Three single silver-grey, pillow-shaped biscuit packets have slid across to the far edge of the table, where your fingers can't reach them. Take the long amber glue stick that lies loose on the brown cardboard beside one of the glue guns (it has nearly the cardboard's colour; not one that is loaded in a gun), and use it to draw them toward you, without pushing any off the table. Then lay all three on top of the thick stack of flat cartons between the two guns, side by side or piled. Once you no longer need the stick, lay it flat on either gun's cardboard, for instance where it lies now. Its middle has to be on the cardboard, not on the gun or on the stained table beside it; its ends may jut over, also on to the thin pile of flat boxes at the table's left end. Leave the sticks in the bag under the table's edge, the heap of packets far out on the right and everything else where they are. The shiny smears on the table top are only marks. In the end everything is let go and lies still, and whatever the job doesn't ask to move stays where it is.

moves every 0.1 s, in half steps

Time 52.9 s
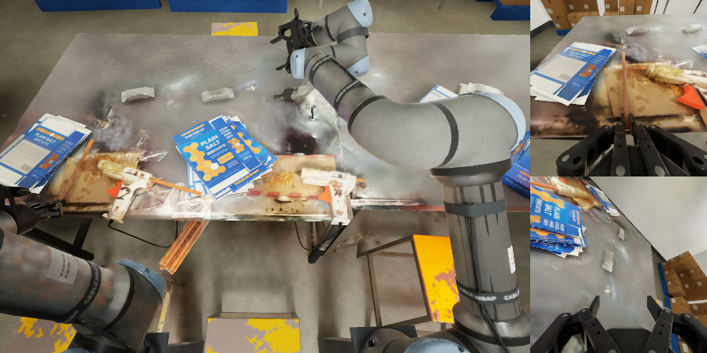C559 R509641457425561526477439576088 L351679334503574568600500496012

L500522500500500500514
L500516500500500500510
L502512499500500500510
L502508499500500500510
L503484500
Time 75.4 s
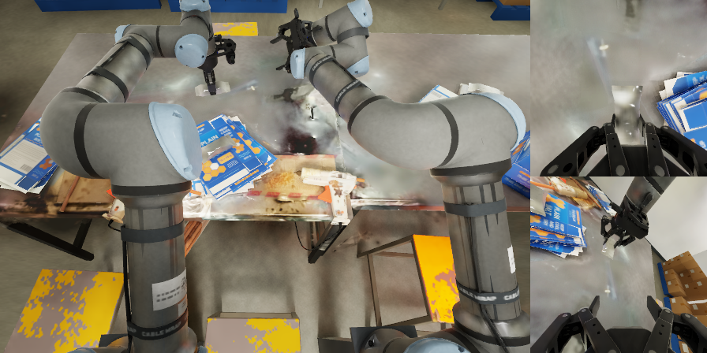C559 R509641457425561526477439576088 L455664441497599511525512404043

L497474417500478500490
L495468382500470500490
L494466351500464500490
L493468324500460500490
L493474306500458500490
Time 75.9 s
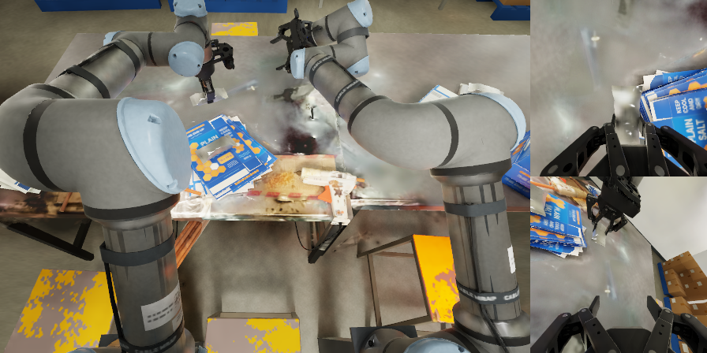C559 R509641457425561526477439576088 L454659424495599511539512409043

L492480299500460500490
L493488306500462500490
L495496330500468500490
L497500368500476500490
L499502413500484500490
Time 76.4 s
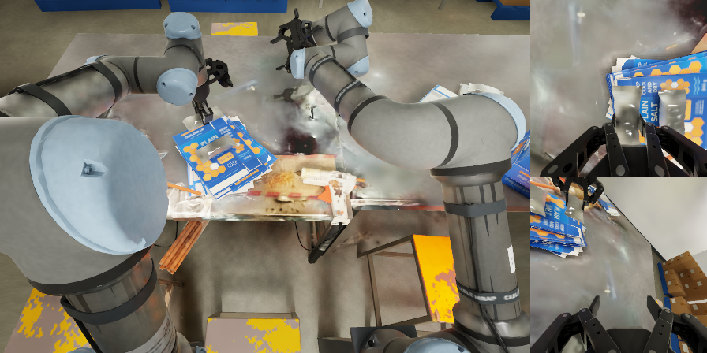C559 R509641457425561526477439576088 L453657397493599510555512418043

L500502447500490500490
L499502473
L500502487
L500502493
L500502497
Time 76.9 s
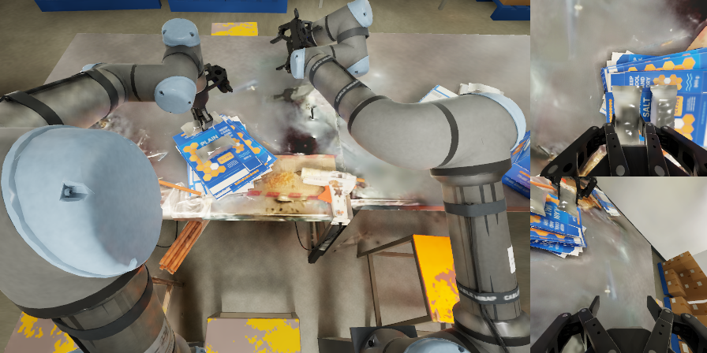C559 R509641457425561526477439576088 L453657393493599510558512419043

L500500497
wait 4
L500510500
L500520500
L500530500
L500540500
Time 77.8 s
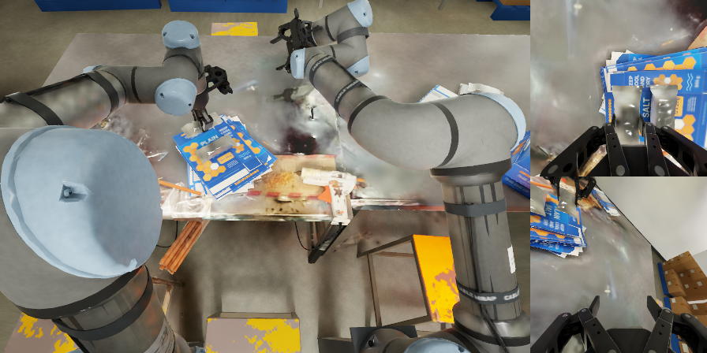C559 R509641457425561526477439576088 L453659392493599510558512420043

L500546500
L500546500
L500540500
L500534500
L500526500500500500516
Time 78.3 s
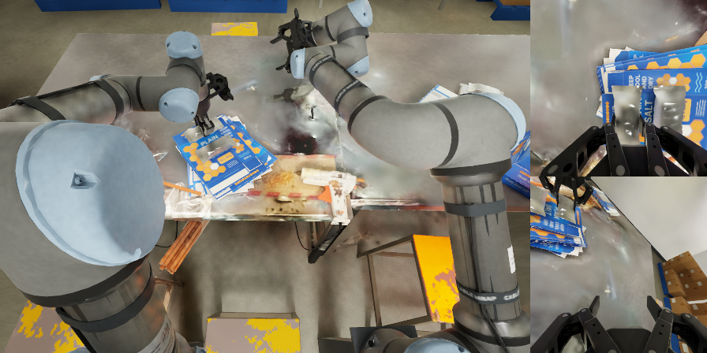C559 R509641457425561526477439576088 L453664392493599510558512420043

L500520500500500500516
L500514500500500500516
L500512500500500500516
L502490499500500500512
L503468498
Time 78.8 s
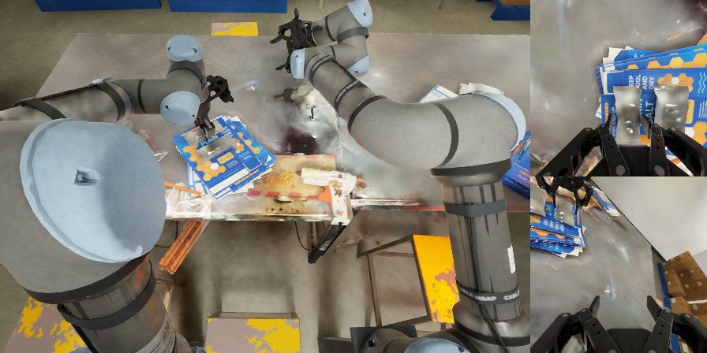C559 R509641457425561526477439576088 L453666392493599510558512420059

L492436483500500500529
L482406473500500500529
L457384454500500500529
L436372440500500500529
L422366429500500500514
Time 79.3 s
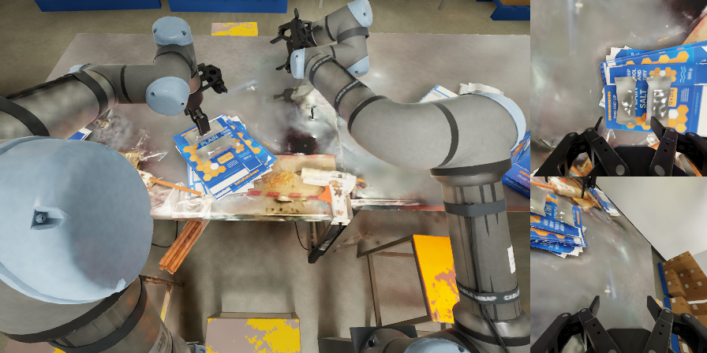C559 R509641457425561526477439576088 L449652387493599510558512419087

L415366419
L410366415
L409366414
L430398432
L430398432
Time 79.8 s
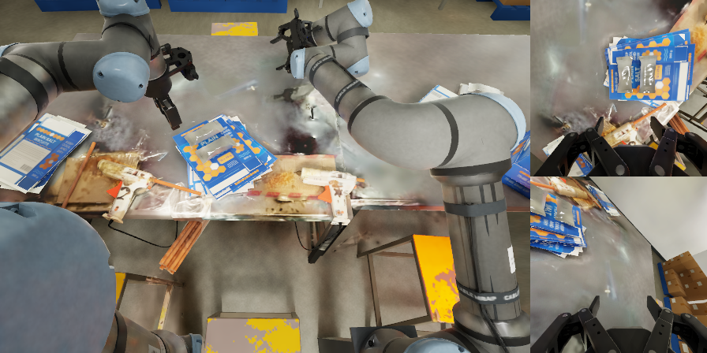C559 R509641457425561526477439576088 L436633376493599510558512419087

L429396431
L425392429
L424390427
L432402438
L443414448
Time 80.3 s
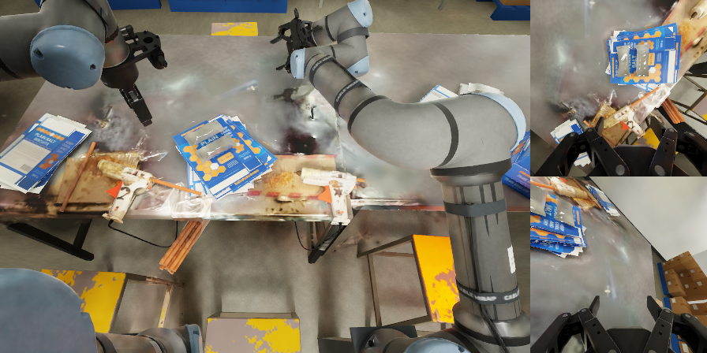C559 R509641457425561526477439576088 L425618366493599510558512419087

L460440465
L476462478
L486478488
L494488495
L498492497
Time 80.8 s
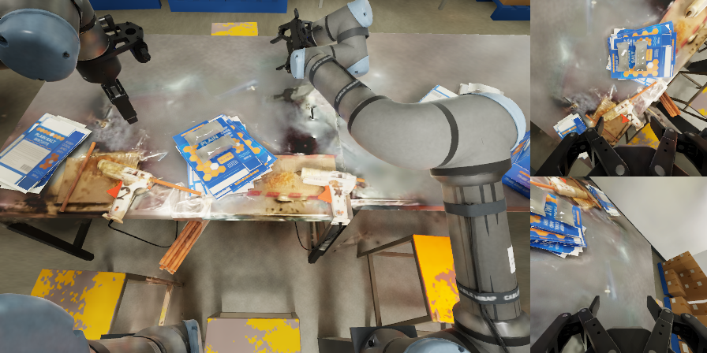C559 R509641457425561526477439576088 L422612362493599510558512419087

L499494498
L500496500
hold
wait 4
R509506505499504498500
R537526519493512490500
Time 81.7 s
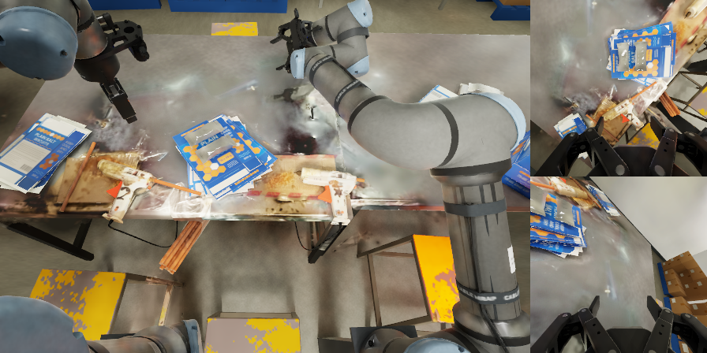C559 R509641457425561526477439576088 L422612362493599510558512419087

R581554536485526477500
R635586550474542462500
R691614558465554448500
R740630553458566436500
R699602536465552448500
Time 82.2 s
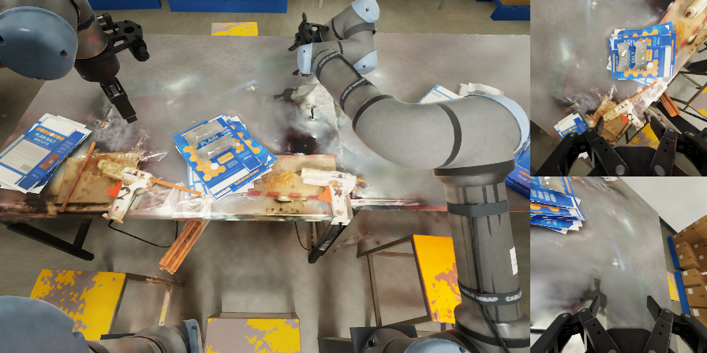C559 R530654465446578531485454588088 L422612362493599510558512420087

R724600522465556444500
R742592506465556441500
R695570501473544452500
R711564489473546448500
R708552479473544448500
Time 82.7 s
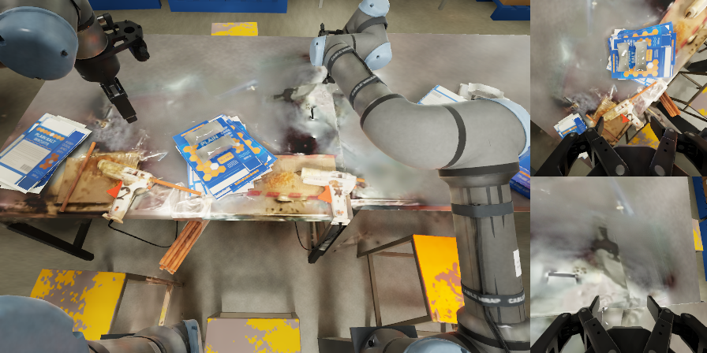C559 R559666466475593528498471596088 L422612362493599510558512419087

R699542473475540451500
R665530474480532457500
R614520481486522473500
R569512488492512483500
R535506493495506491500
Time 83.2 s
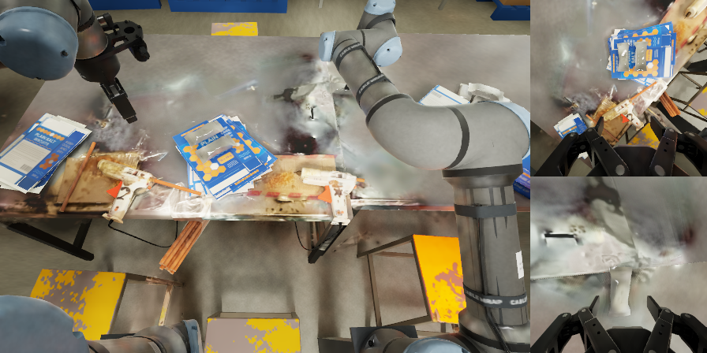C559 R583671463500598520509480598088 L422612362493599510558512419087

R518504497499504496500
R509504498
R504504499
R503502500
hold
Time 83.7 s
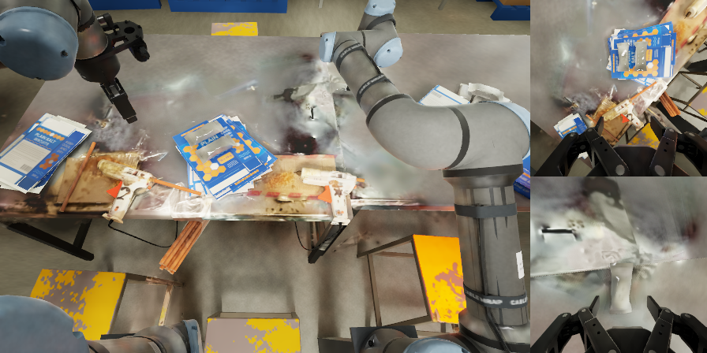C559 R585672463502598519510481598088 L422612362493599510558512419087

hold
hold
hold
R494500499500502500489
R489502499500506500489
R484504499500510500489
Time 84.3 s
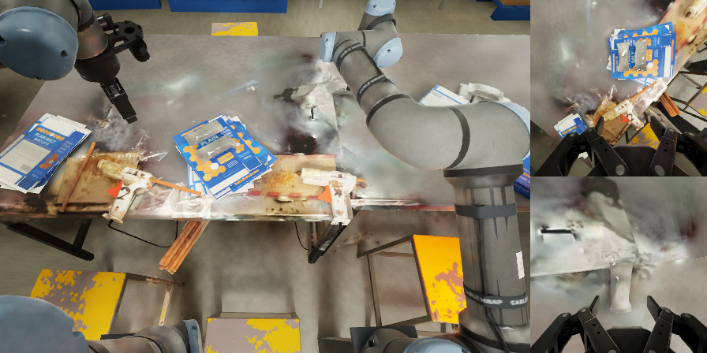C559 R585672463502598519511480597084 L422612362493599510558512419087

R480508497498512501490
R483516501498510501500
R484526502500508500500
R490534503
R492542506
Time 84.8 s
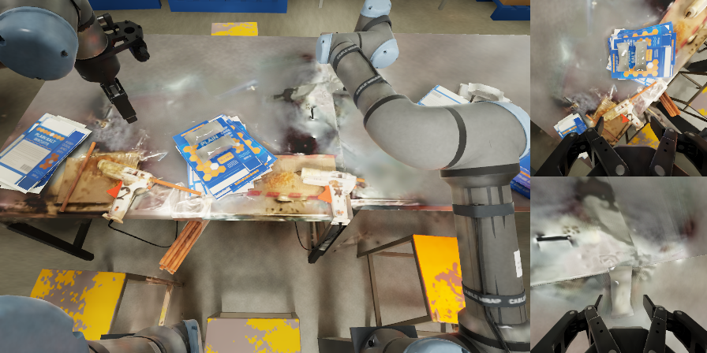C559 R583673463503598520516480597076 L422612362493599510558512419087

R496546505
R498548507
R498548507497500500460
R498546507497500500460
R499534506497500500460
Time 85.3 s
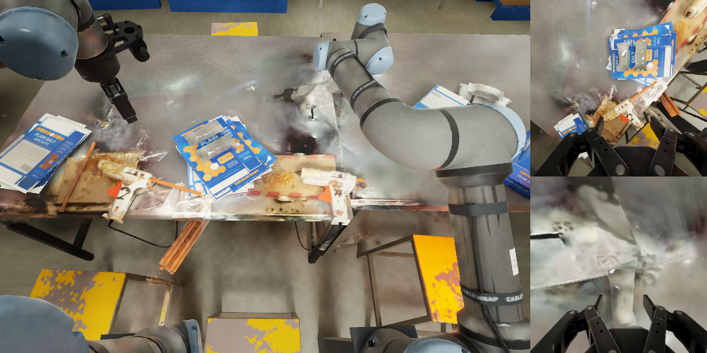C559 R583679464503598519517480597076 L422612362493599510558512419087

R498524504
R498518501500500500460
R500512500500500500460
R499512498500500500460
R499512498499500498460
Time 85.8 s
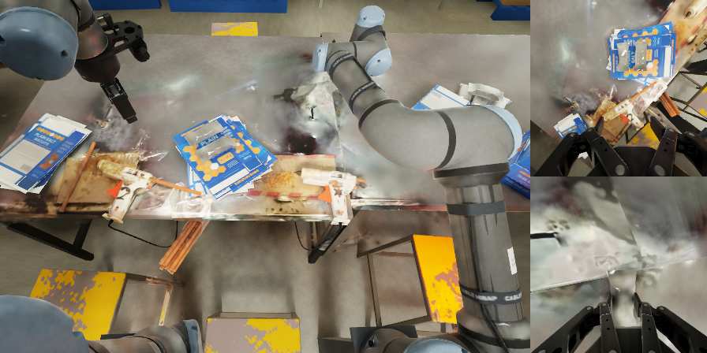C559 R583680465503598520517480597043 L422612362493599510558512419087

R500510497497500500460
R500510497
R499494496
R499478496
R489454486
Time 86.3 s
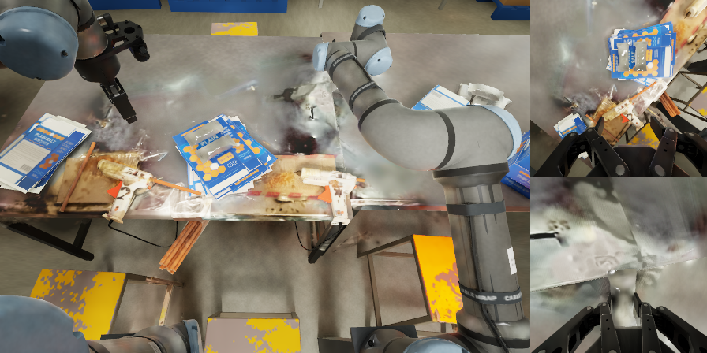C559 R583680464503598519517481597043 L422612362493599510558512419087

R479432479
R466414468
R456412459
R458424459
R461432462
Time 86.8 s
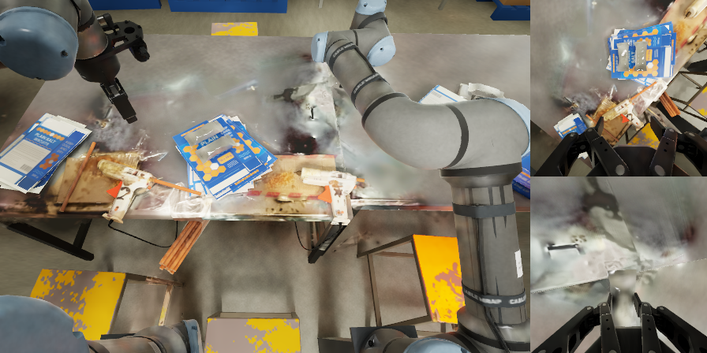C559 R579669460503598519517481597043 L422612362493599510558512419087

R471452472
R481468482
R489482489
R492490493
R495494496
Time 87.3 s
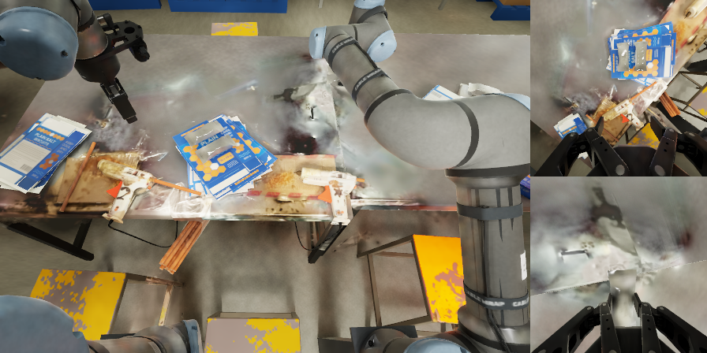C559 R576665458503598518517481597043 L422612362493599510558512419087

R498496497
R499496498
hold
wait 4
R485498497500498500490
R441492482500492500490
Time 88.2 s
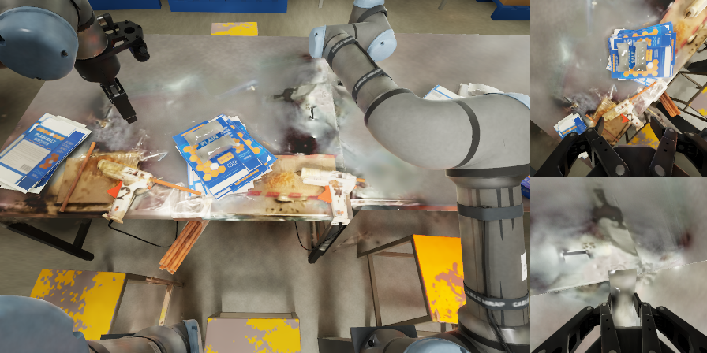C559 R575664457503598518516481597043 L422612362493599510558512419087

R374482458500482500490
R299472422500470500490
R232462381501458502490
R274468393501464502490
R242466355501456502490
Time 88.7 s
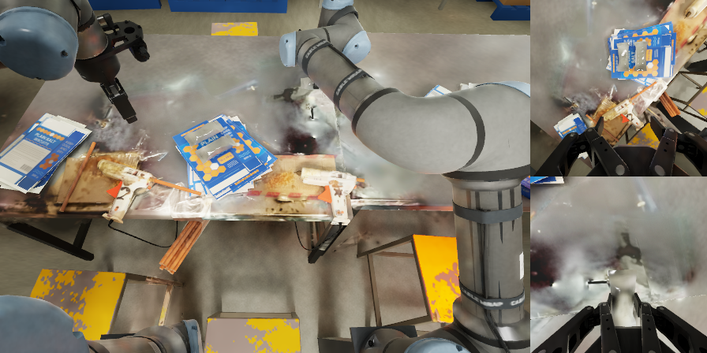C559 R550660447501598519504481598043 L422612362493599510558512419087

R312476387500466500490
R276472339500458500490
R331480372500468500490
R295478319500458500490
R346484356500468500490
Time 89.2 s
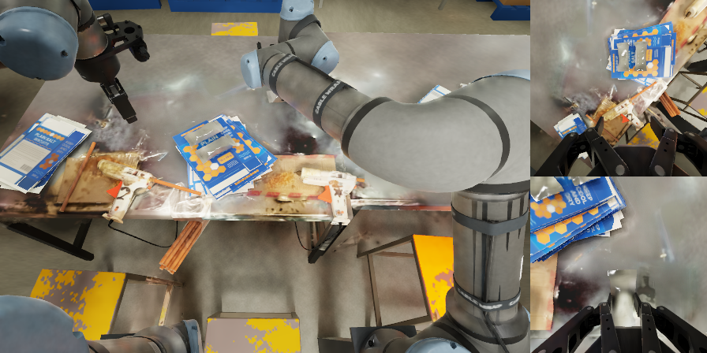C559 R516656424497598518482481597043 L422612362493599510558512419087

R319484304500458500490
R365488347500468500490
R348488299500458500490
R346492263500454500490
R379494303500462500490
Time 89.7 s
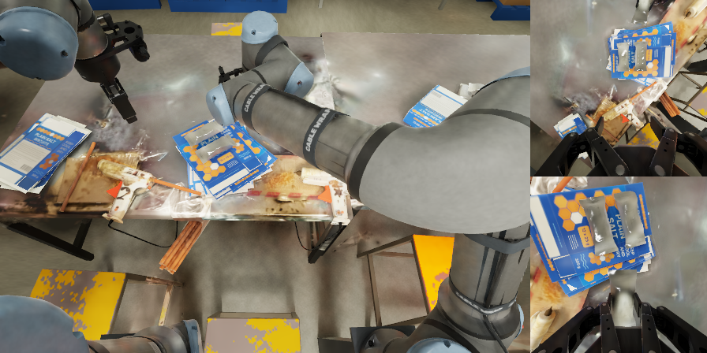C559 R492654396493598517463481591043 L422612362493599510558512419087

R385498285500458500490
R406502289500460500490
R422504303500462500490
R441506338501470502490
R463504390501480502490
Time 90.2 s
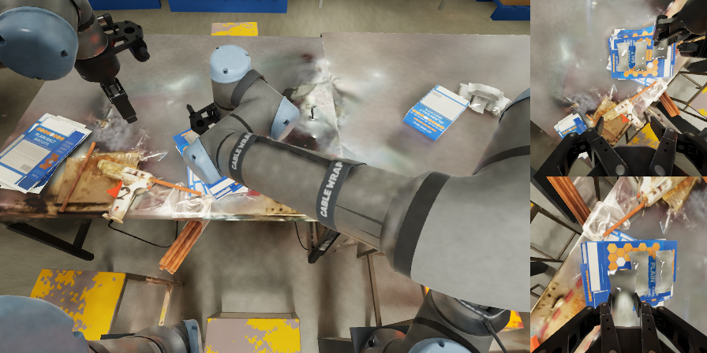C559 R478653367490598516446481582043 L422612362493599510558512419087

R480504435500488500490
R492502466500494500490
R495502484
R498502491
R499502496
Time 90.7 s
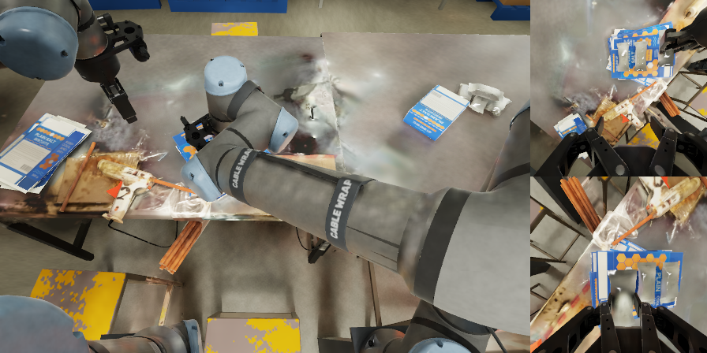C559 R476654361489598516443481580043 L422612362493599510558512419087

hold
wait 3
R501512502
R501522502
R501534502
R501542502
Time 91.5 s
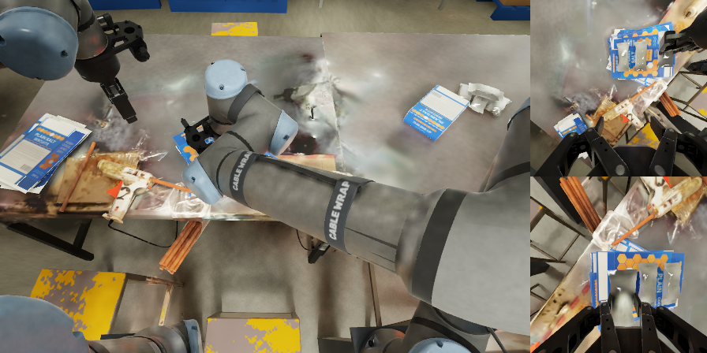C559 R476655360489598516443481580043 L422612362493599510558512419087

R501546502
R501548502
R501548502
R501550502
R500542500
